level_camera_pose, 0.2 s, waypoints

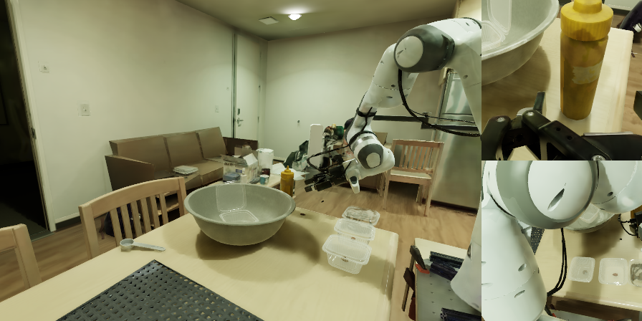R 280 340 987, -88 43 21, 23 0 97, 88. Camera 463, 0 23 97, 100 -2 0
R570585497412543521523500597088

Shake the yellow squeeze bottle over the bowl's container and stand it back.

R564587498412542521523500597088
